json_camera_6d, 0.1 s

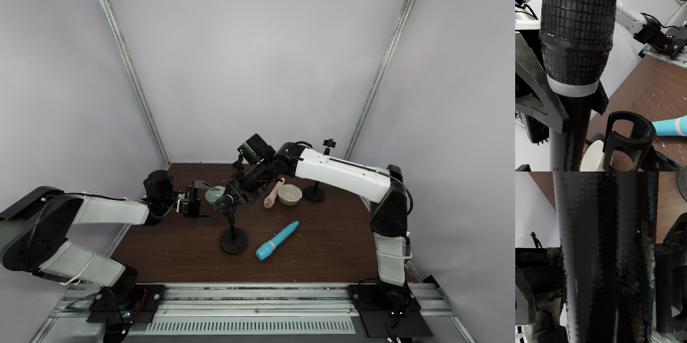R -94 91 553, -73 57 38, 61 79 -2, 34. L -144 107 581, 99 10 -9, -10 99 -1, 91. Camera 670, 2 -79 -62
{"right": {"position": [-0.094, 0.091, 0.553], "rotation": [0.313, -0.218, 0.924, 0.612, 0.790, -0.021], "gripper": 0.034}, "left": {"position": [-0.144, 0.107, 0.581], "rotation": [-0.088, -0.017, -0.996, -0.103, 0.995, -0.008], "gripper": 0.091}}

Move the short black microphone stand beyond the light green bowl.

{"right": {"position": [-0.096, 0.075, 0.531], "rotation": [0.276, -0.214, 0.937, 0.579, 0.815, 0.016], "gripper": 0.000}, "left": {"position": [-0.144, 0.107, 0.581], "rotation": [-0.089, -0.016, -0.996, -0.104, 0.995, -0.007], "gripper": 0.093}}
